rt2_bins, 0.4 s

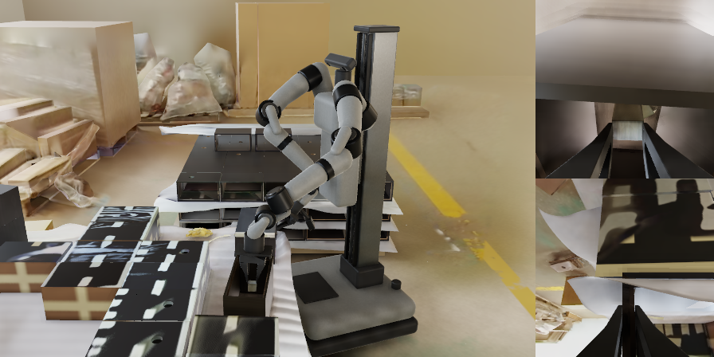R 258 50 39, 56 -23 -80, 38 93 0, 9. L 478 451 93, 7 5 -100, -92 39 -5, 23. Camera 852 1648 851, -31 -89 -34, -94 33 0

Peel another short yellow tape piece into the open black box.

0 128 128 128 128 128 128 255 128 128 123 128 128 128 200
